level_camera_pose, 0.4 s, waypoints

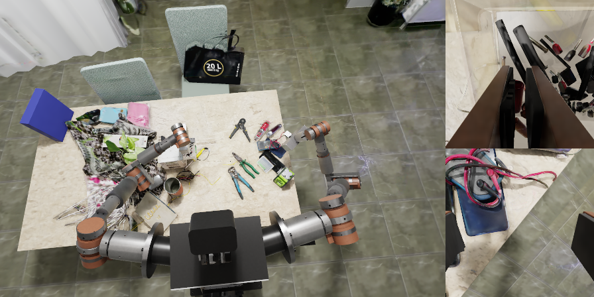R 372 1210 473, -4 96 28, 70 -17 69, 72. L -217 1216 452, 0 100 8, 12 8 -99, 7. Camera 1348, -1 94 33, 100 1 0
R593803368496596528570483569072 L446804363500600508512508401007

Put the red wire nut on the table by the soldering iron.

L446805363499600507512507401006
